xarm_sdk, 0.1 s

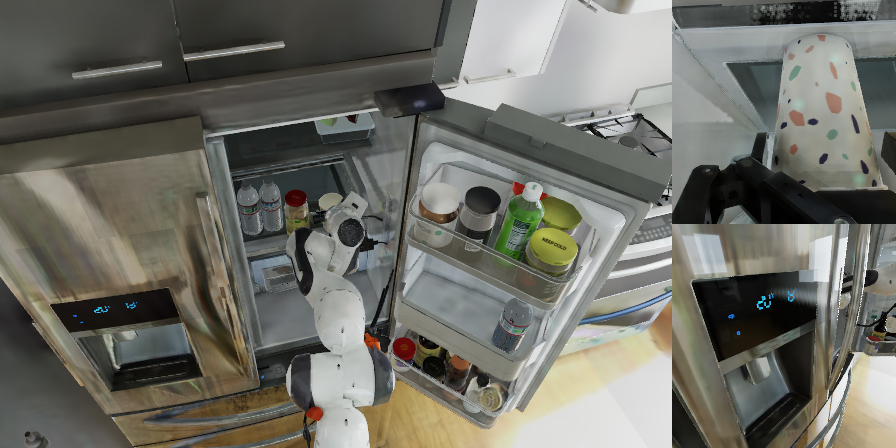R 866 -162 80, 82 -2 -57, 2 100 -1, 88. Camera -257 52 1235, 67 -13 -73, -20 -98 0
arm.set_servo_cartesian([866.3, -161.7, 80.0, -179.4, 55.1, 179.5])
arm.set_gripper_position(847)

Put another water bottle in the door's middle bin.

arm.set_servo_cartesian([819.8, -156.2, 100.8, -179.7, 54.3, 178.8])
arm.set_gripper_position(846)
